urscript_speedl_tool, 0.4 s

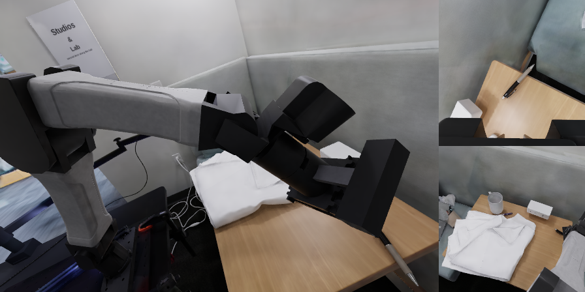R 97 305 229, 55 83 -6, -70 42 -58, 25. Camera 477, -19 47 86, 93 37 0

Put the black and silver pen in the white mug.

speedl(in_tool([0.050, -0.003, 0.112, -0.14, -0.06, 0.46]), a=5)
rq_move(167)
